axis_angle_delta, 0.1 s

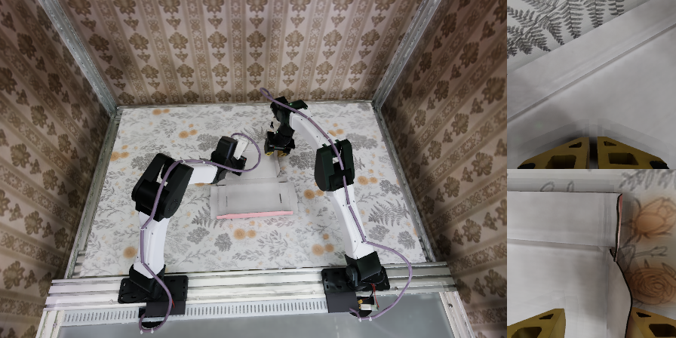R 471 -94 26, -2 24 -97, 2 -97 -24, 32. L 457 41 14, 62 -36 -70, -50 -87 0, 0. Camera -146 25 935, 52 -3 -86, -5 -100 1

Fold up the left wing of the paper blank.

right position: 0.5 -0.7 0.8; rotation: -0.52 -0.85 0.02 2.3; gripper: 3.2
left position: -1.6 0.6 -2.5; rotation: 0.51 0.85 -0.11 4.9
